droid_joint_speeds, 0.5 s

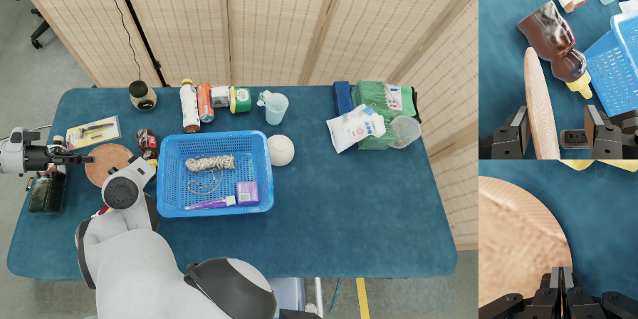R joints 68 53 -10 -93 36 176 19, 440 400 32, 31 43 -85, -49 -69 -53, 1. L joints 62 41 -16 -103 -41 102 39, 484 506 100, 27 -84 -48, -36 -55 75, 41. Camera 228 -14 834, 38 5 -92, 10 -99 -1

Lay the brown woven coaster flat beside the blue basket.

[0.09, -0.29, -0.10, -0.24, -0.04, -0.07, 0.05, 1.00, 0.02, -0.06, -0.02, -0.07, -0.01, 0.05, 0.12, 1.00]
